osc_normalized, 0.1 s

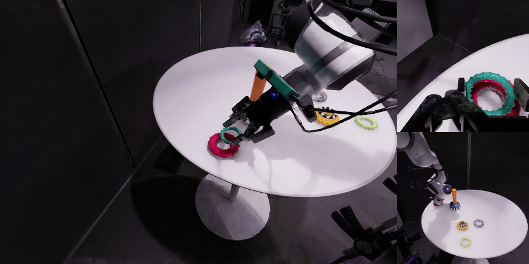R 564 290 76, 12 80 -59, 99 -16 -2, 63. Camera 274 526 464, 62 -29 -73, -42 -91 1

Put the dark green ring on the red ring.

[0.003, -0.001, -0.024, 0.000, 0.000, 0.000, -0.02]
